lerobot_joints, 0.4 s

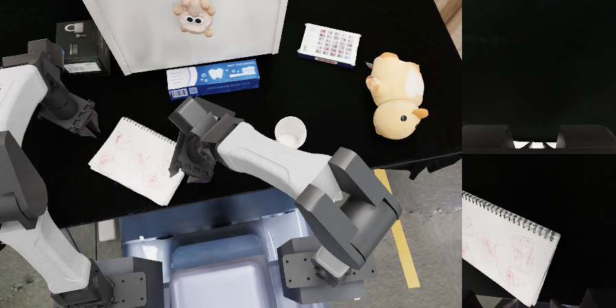R joints 42 99 62 -29 -13 64, 226 53 53, 15 43 -89, -29 -84 -45, 40. L joints 4 116 89 -61 -4 -53, 363 253 42, 2 8 -100, 84 -54 -2, 12. Camera 3 -48 830, 32 -2 -95, -11 -99 -2
{"right_j1.pos": 41.9, "right_j2.pos": 99.4, "right_j3.pos": 62.3, "right_j4.pos": -29.0, "right_j5.pos": -12.7, "right_j6.pos": 63.7, "right_grip.pos": 54, "left_j1.pos": 4.0, "left_j2.pos": 116.2, "left_j3.pos": 88.9, "left_j4.pos": -61.0, "left_j5.pos": -4.3, "left_j6.pos": -53.0, "left_grip.pos": 17}

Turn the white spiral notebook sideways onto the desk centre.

{"right_j1.pos": 41.9, "right_j2.pos": 100.2, "right_j3.pos": 62.0, "right_j4.pos": -28.0, "right_j5.pos": -12.8, "right_j6.pos": 63.5, "right_grip.pos": 53, "left_j1.pos": 3.6, "left_j2.pos": 116.4, "left_j3.pos": 88.0, "left_j4.pos": -59.9, "left_j5.pos": -4.1, "left_j6.pos": -53.2, "left_grip.pos": 16}
